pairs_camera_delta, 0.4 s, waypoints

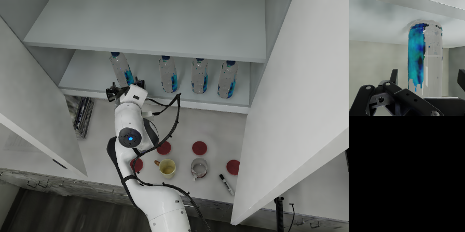R -197 -141 981, -19 -61 77, -97 25 -5, 88. Camera 1408, -7 -50 -87

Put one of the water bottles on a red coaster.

position x=-23 y=-62 z=+30 rotation rx=+0.5 ry=-0.7 rz=-0.2 grip=-1
